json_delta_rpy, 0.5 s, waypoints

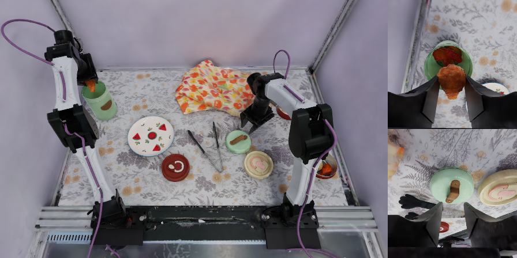R 342 -188 89, 0 -1 -100, -78 -63 1, 40. L 498 454 206, 52 12 -85, 31 -95 6, 40. Camera -176 19 937, 52 2 -86, 0 -100 -2

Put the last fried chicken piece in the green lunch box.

{"right": {"position": {"x": -8.8, "y": 7.6, "z": 9.4}, "rotation": {"roll": 0.8, "pitch": 0.0, "yaw": -0.8}, "grip": 0.46}, "left": {"position": {"x": 15.3, "y": 5.8, "z": 1.8}, "rotation": {"roll": -0.2, "pitch": -3.3, "yaw": -1.8}, "grip": 0.00}}
